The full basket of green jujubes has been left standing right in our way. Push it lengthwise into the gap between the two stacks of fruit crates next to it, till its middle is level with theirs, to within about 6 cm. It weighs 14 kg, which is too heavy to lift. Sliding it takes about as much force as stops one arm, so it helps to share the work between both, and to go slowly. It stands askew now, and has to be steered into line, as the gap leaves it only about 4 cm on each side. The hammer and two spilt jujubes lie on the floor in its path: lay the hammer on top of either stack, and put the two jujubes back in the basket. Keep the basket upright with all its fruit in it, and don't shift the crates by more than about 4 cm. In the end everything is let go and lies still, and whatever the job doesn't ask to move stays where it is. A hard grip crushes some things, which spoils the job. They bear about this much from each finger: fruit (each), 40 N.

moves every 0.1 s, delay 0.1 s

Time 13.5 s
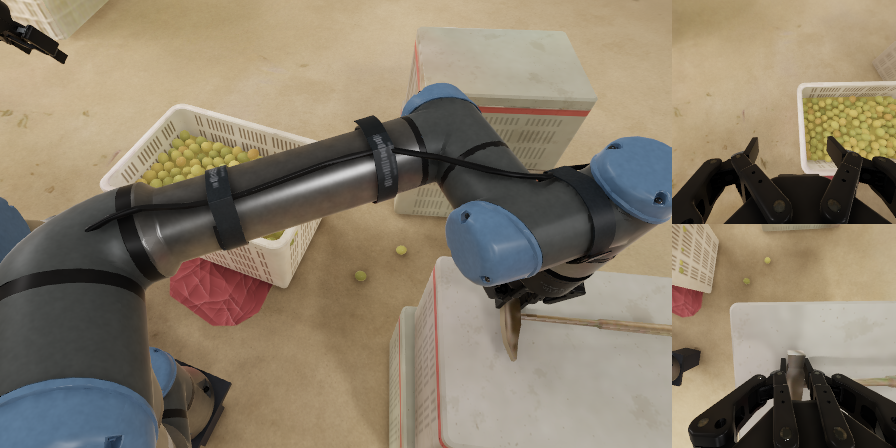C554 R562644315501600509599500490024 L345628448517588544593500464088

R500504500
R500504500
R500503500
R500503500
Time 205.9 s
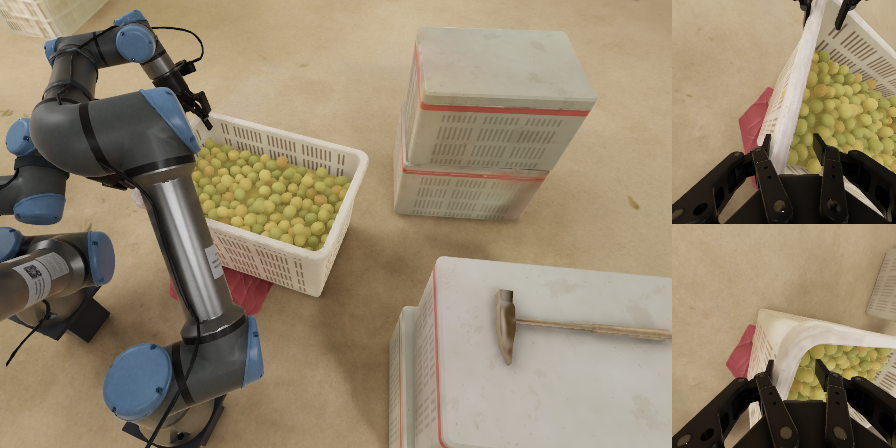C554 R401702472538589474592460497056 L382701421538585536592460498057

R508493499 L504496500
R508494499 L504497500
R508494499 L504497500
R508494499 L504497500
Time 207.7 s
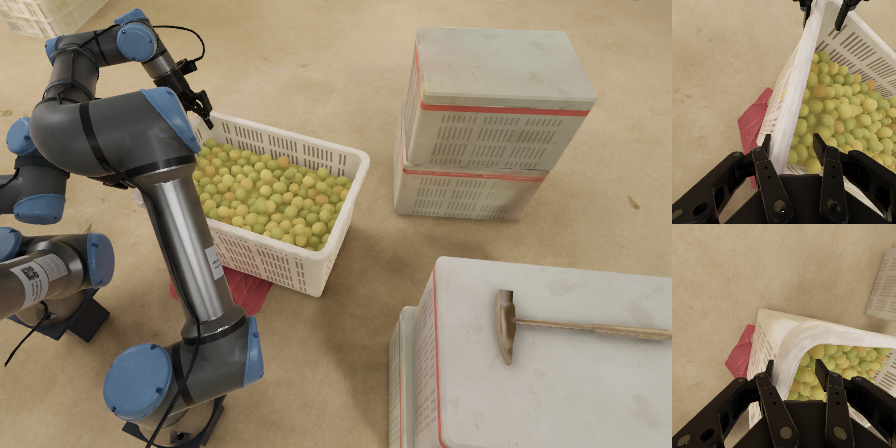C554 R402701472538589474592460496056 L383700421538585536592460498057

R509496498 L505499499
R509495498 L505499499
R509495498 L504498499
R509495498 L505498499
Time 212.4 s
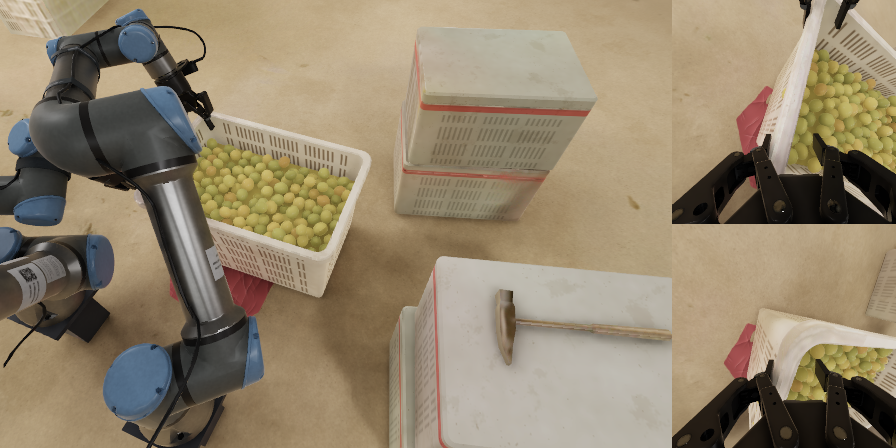C554 R402702471537589475592461497056 L384700420538585536592460497057

R508495498 L503498500
R508495498 L504498500
R508495498 L504498499
R509495498 L504497499
R509495498 L504497499
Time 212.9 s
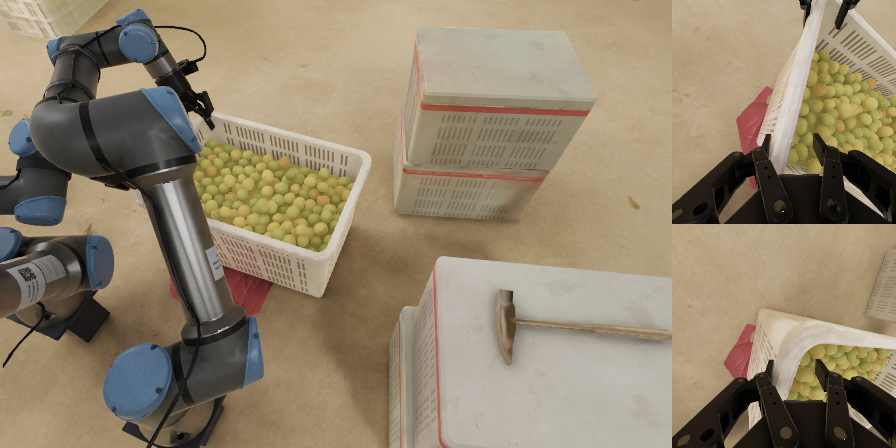C554 R402702471537589475592461497056 L384700420538585536592460497057

R509495498 L504498499
R509495498 L504498500
R509495498 L504498500
R509495498 L504498499
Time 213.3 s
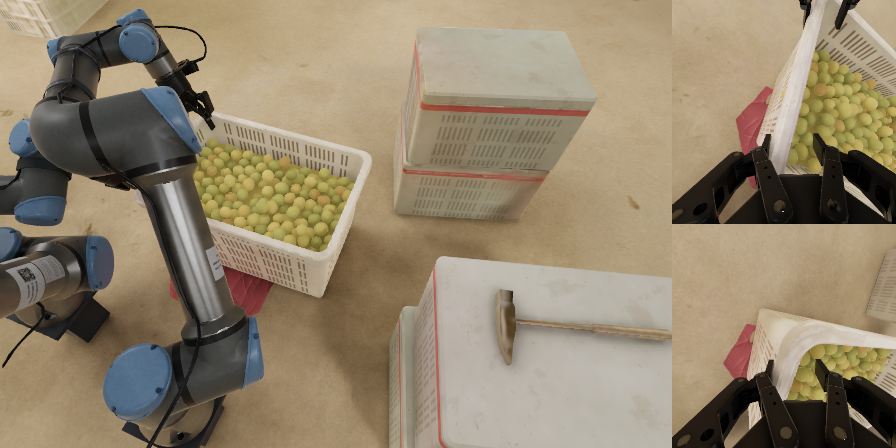C554 R403701471537589475592461497057 L384700420538585536592460497057

R509495498 L505498499
R509495498 L504498499
R509495498 L505497499
R509495497 L505498499
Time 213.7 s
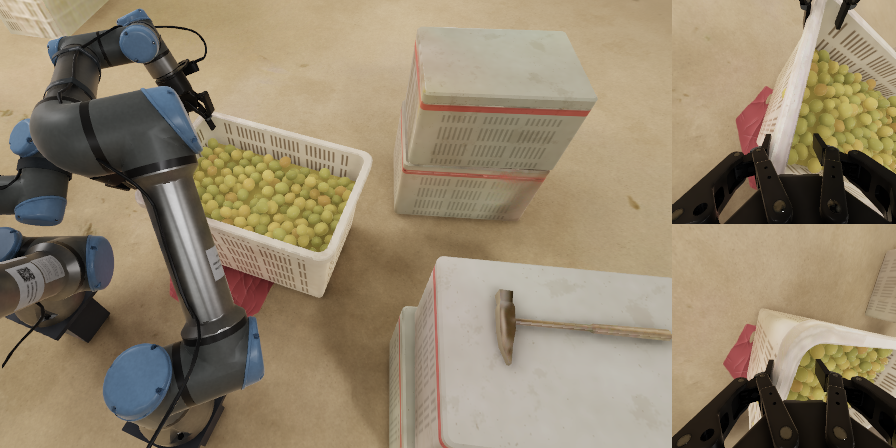C554 R403702471537589475592461497057 L384700420538585536592460497057

R500500500 L500500500500500500500
R500500500 L500500500
L498500500
R494501501 L496498501
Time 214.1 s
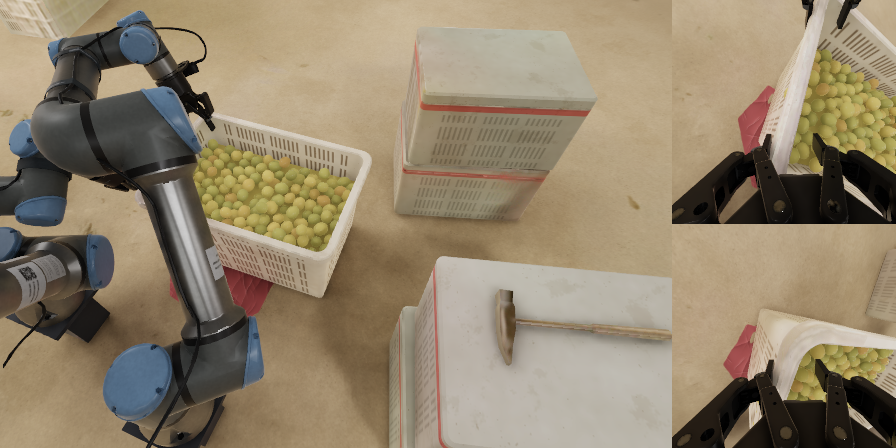C554 R402703471537589475592461497056 L383701420538585536592460498056

R495500501 L494499501
R496500501 L496499502
hold
hold
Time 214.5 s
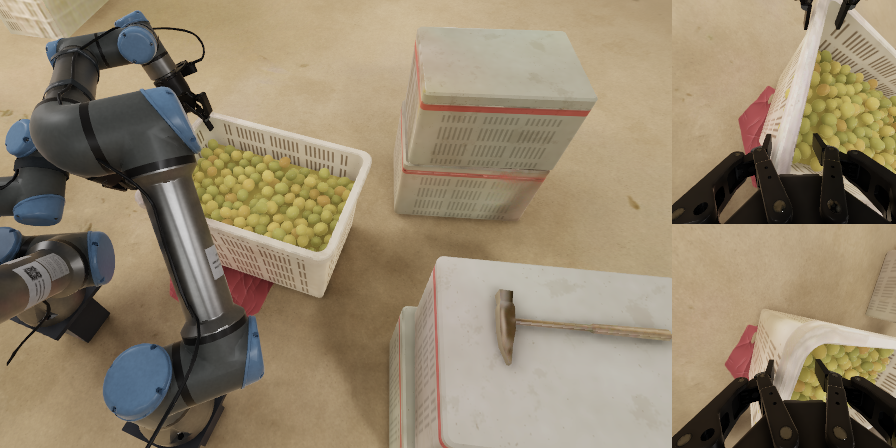C554 R401703472538589475592460497056 L382701420538585536592460498056

hold
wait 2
R501500499 L502500500
R502499499499500499500 L503501500
R503498498 L504502500
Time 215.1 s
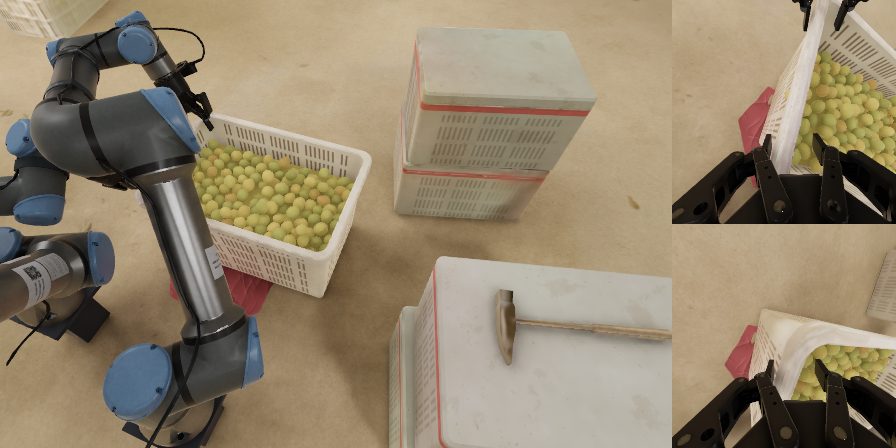C554 R401703472538589475592460497056 L382701420538585536592460497056

R503497499 L503502500
R503498499 L503502500
R504497500 L502501499
R504497499 L502500499
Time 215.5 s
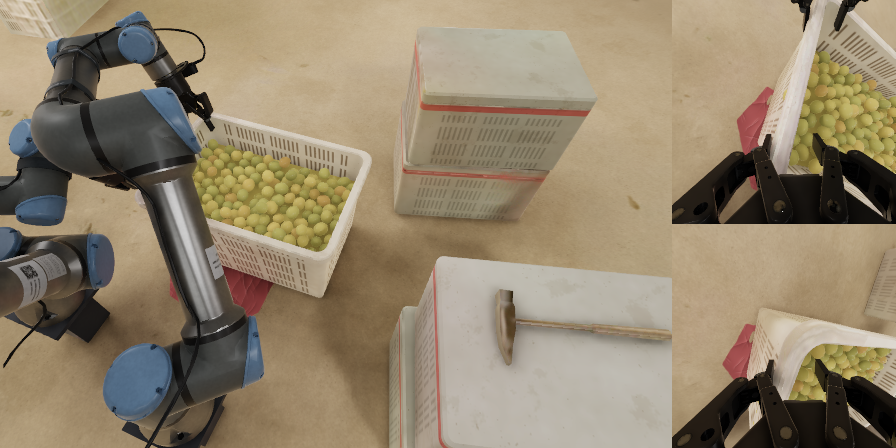C554 R402703471539588474591459498056 L383701420538585536592460497056

R504497499 L502500499
R504497499 L502499499
R505496499 L502499500
R506496498 L502498499
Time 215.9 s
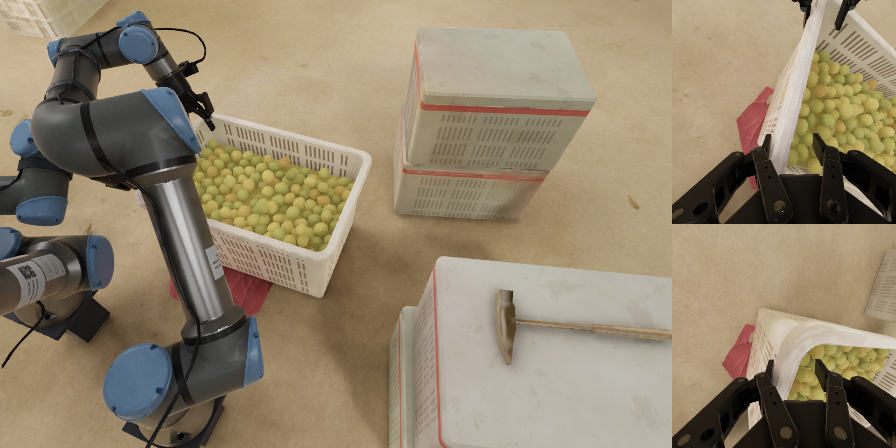C554 R403703471539589474591460498056 L384701420538585536592460498056

R506495498 L503498499
R506494498 L503498499
R507494499 L503497500
R507494499 L504497500
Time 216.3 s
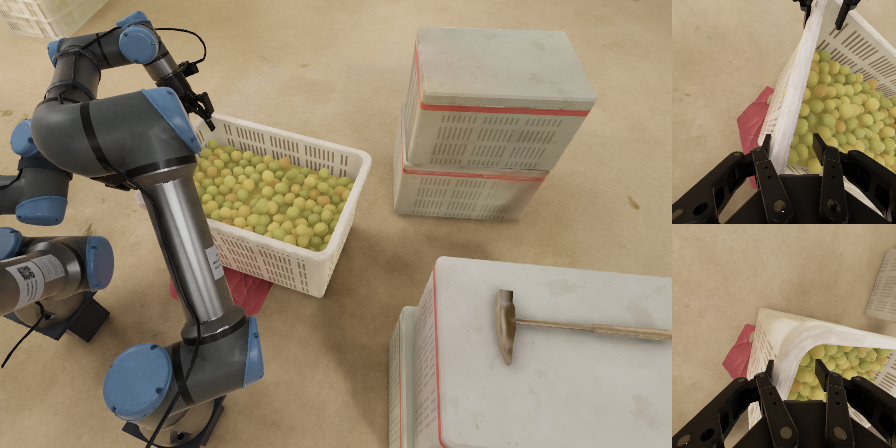C554 R403703471538589474592460498056 L384701420537586536592461498057

R507493499 L504496500
R507493499 L504497500
R507493499 L504496499
R507493498 L504496499
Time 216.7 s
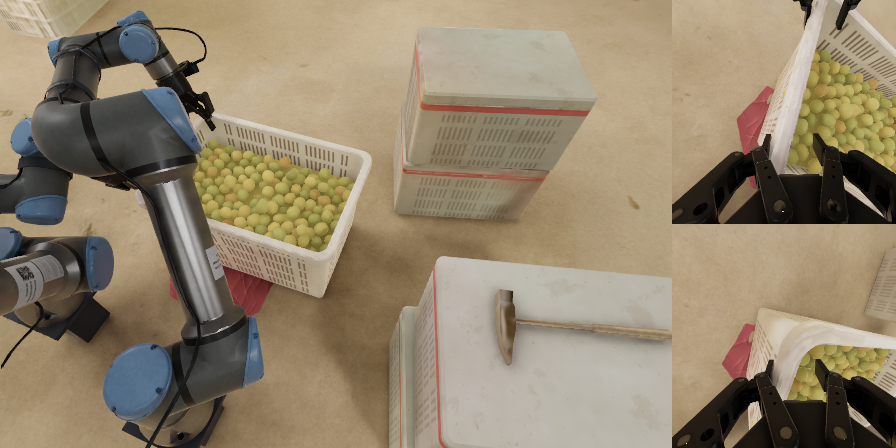C554 R403702471538589474592460498056 L384701420537586536592461498057

R508493498 L504496499
R507493499 L504497500
R507494499 L504497500
R507494499 L504497500
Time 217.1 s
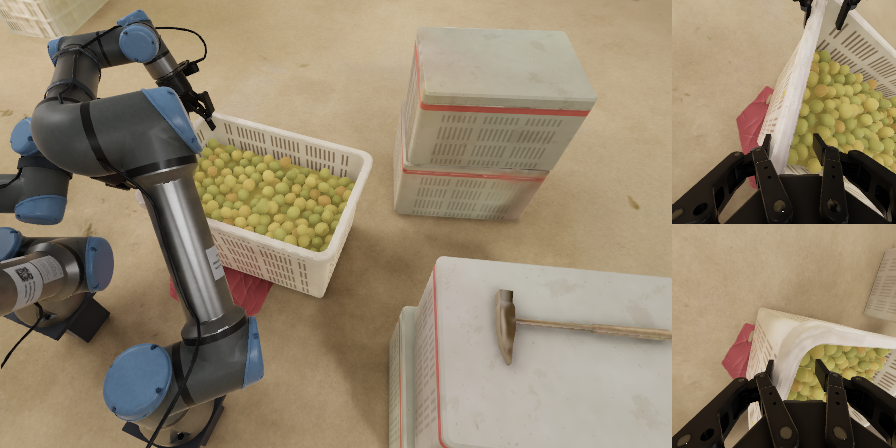C554 R403702471538589474592460498056 L384700420537586536592461498057

R507494499 L504498500
R507495499 L504498500
R507495499 L504498500
R507495498 L504498499
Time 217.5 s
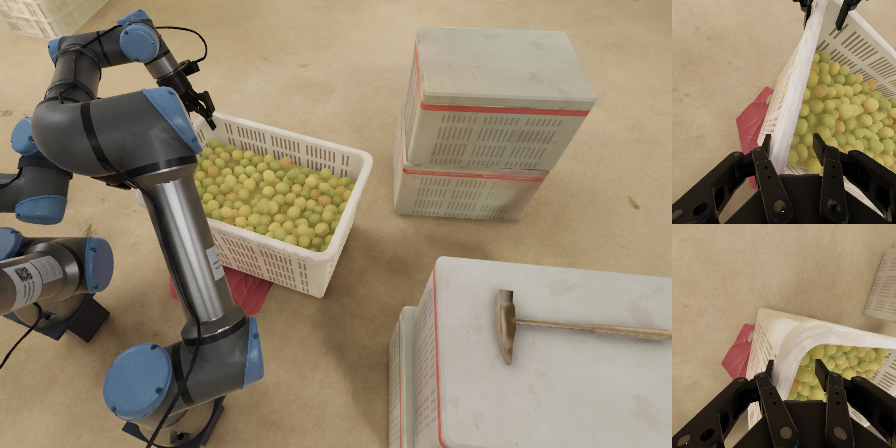C554 R403702471538589474592460498056 L385700420537586536592461498057

R507495498 L504498499
R507495498 L504498499
R508495498 L504498499
R508495498 L504498499
R508495498 L505498499
R508495498 L504498499
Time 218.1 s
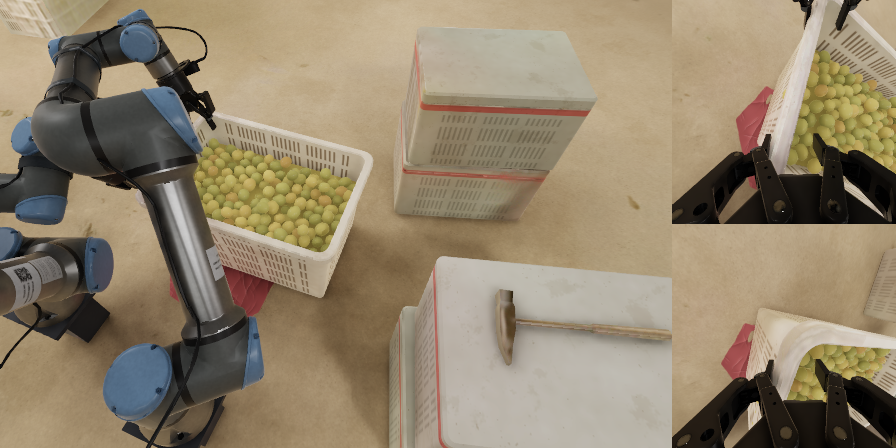C554 R404702471538589474592460498056 L385700420537586536592461498057

R508495498 L505498499
R508495498 L504498499
R508495498 L505498499
R508495498 L504499499
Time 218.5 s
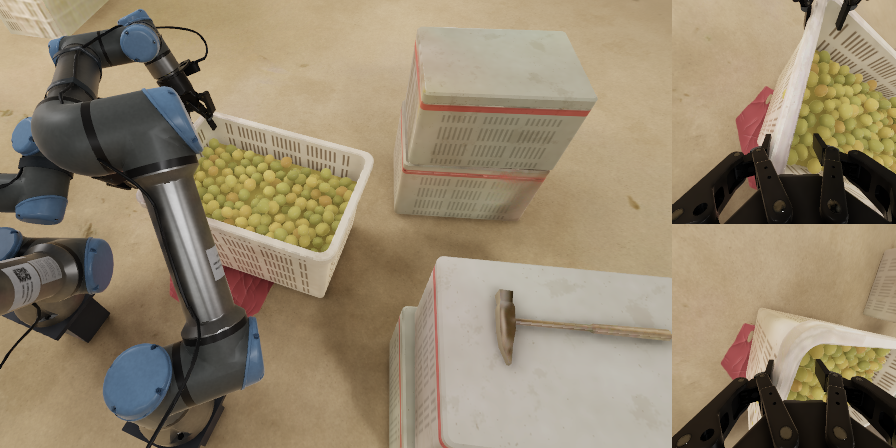C554 R404702471538589474592460498056 L385700420537586536592461498057

R508495498 L504499499
R508495498 L504498499
R508495498 L505498499
R508495498 L505499499
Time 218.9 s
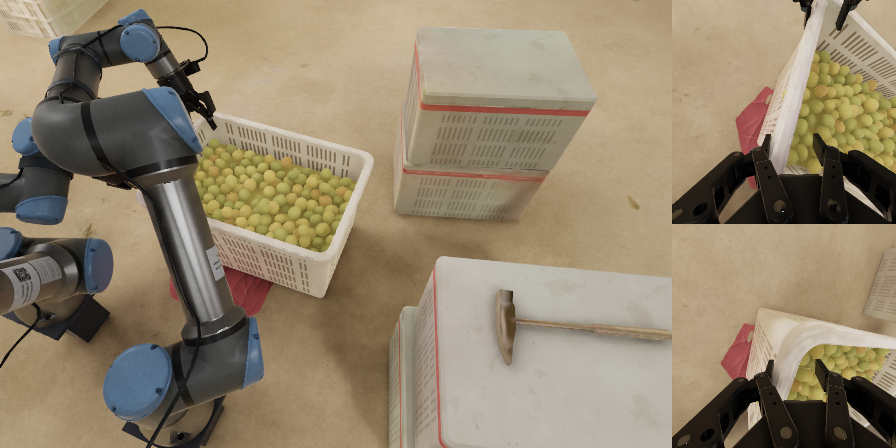C554 R404702471538589474592460498056 L385700420537586536592461498057

R509495498 L505499499
R508495498 L504499498
R508495497 L505499498
R508495497 L505499498
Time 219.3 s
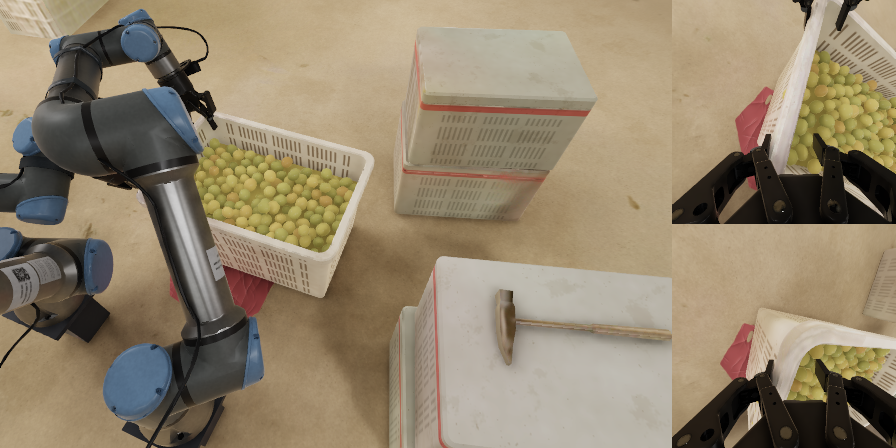C554 R404701471538589474592460498056 L385700420537586536592461498057

R508495497 L505498498
R500500500 L500500500500500500500
R500500500 L500500500
R497498499 L498500501
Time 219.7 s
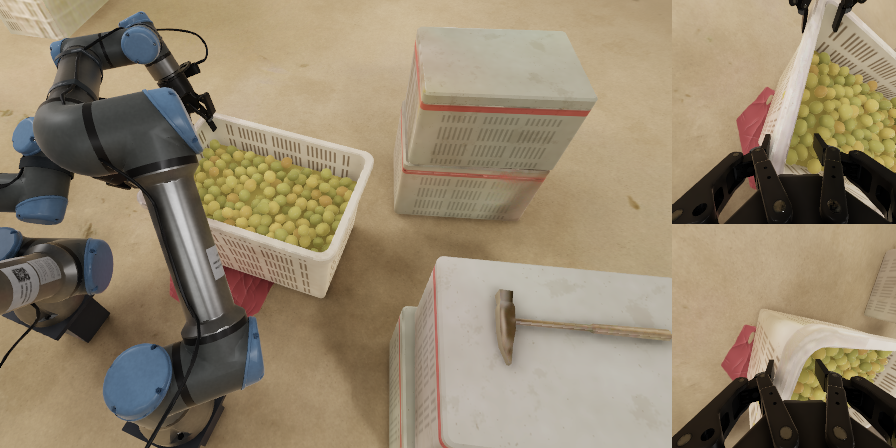C554 R404703471538589474591460498056 L385700420536586536592462498057

R495501502 L496500501
R496500501 L494501502
L496500501
hold
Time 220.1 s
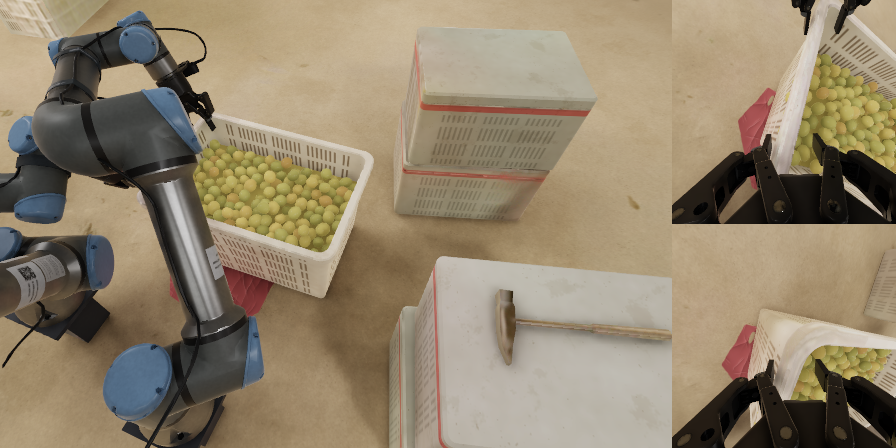C554 R403703472539588474591459498056 L383700421537586536592461498056

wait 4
L501502499500500499500
R501499499 L502503499500500498500
R502499499 L502503499
R502498499 L502503500
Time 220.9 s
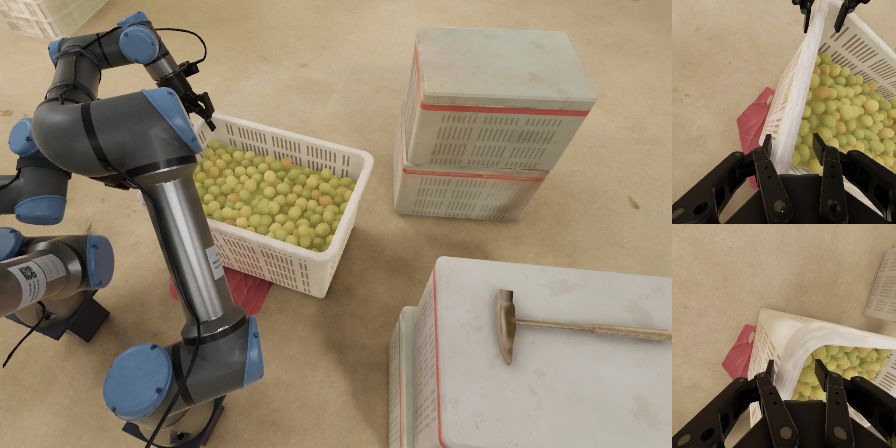C554 R403703471539588474591459498056 L384701420538585536592460498056

R502498500 L502503500
R503497499 L503503499
R504498500 L502502499
R504498500 L502501499
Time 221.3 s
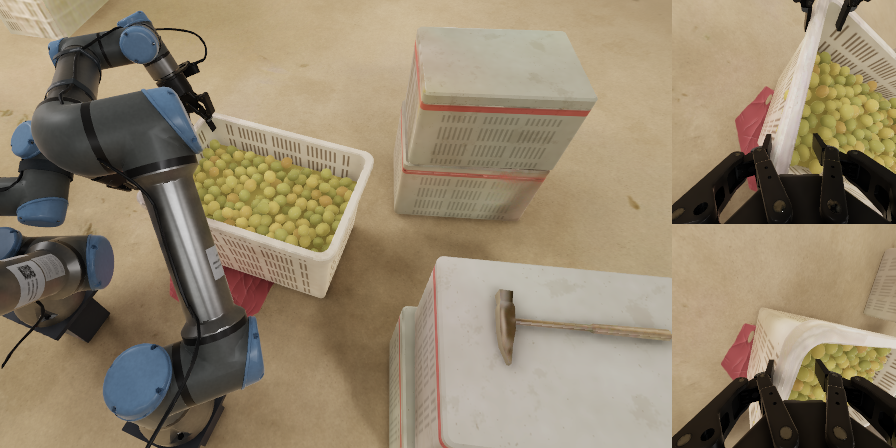C554 R403702471539588474591459498056 L384702420538585536591459498056

R504498501 L502500500
R505498500 L502499500
R506498500 L502499500
R507497500 L502498500
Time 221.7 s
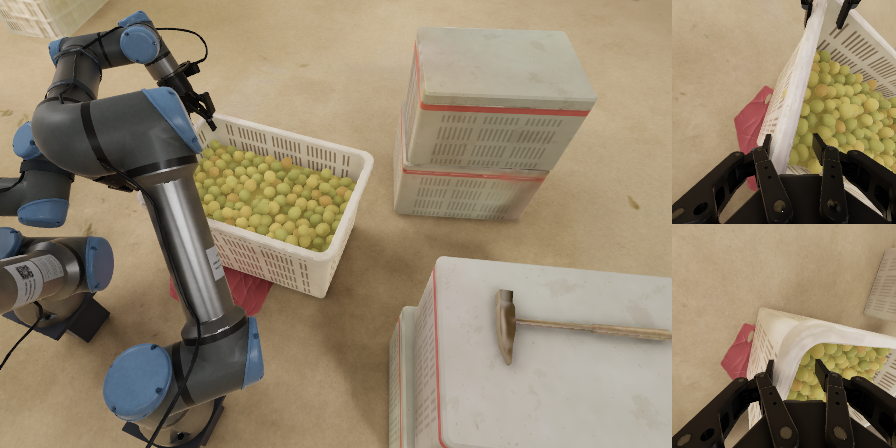C554 R404702471538589474591460498056 L385702420538585536591459498056

R507497500 L502498500
R507496500 L502497500
R508496500 L502497500
R508495499 L503497500
